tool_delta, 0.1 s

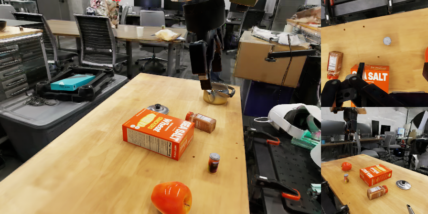R 123 157 442, 28 96 3, -43 15 -89, 83. Camera 423, 2 46 89, 100 -4 0

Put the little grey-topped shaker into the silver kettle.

R491514553494493476500
